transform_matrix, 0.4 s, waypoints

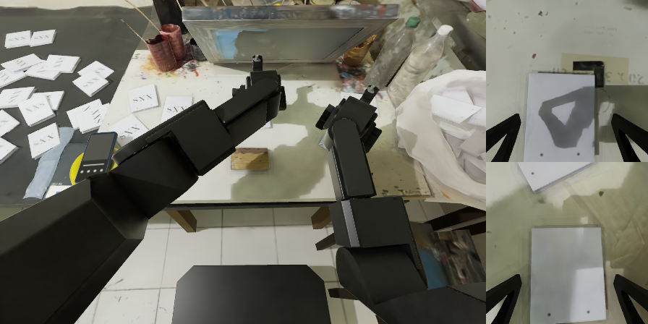R 593 -261 37, 37 -31 -87, -62 -78 1, 98. L 698 -19 44, 48 1 -88, 6 -100 2, 99. Base. Camera 219 26 526, 50 0 -86, -1 -100 0
right matrix: 0.687 -0.624 0.374 0.593 -0.542 -0.782 -0.308 -0.261 0.485 0.009 -0.875 0.037; gripper: 0.098
left matrix: 0.873 0.060 0.484 0.698 0.063 -0.998 0.010 -0.019 0.483 0.022 -0.875 0.044; gripper: 0.099
base: 0.000 0.000 0.000

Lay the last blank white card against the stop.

right matrix: 0.690 -0.625 0.366 0.593 -0.548 -0.781 -0.301 -0.259 0.474 0.007 -0.881 0.033; gripper: 0.100
left matrix: 0.877 0.059 0.476 0.696 0.056 -0.998 0.020 -0.018 0.477 0.009 -0.879 0.038; gripper: 0.100
base: 0.000 0.000 -0.001
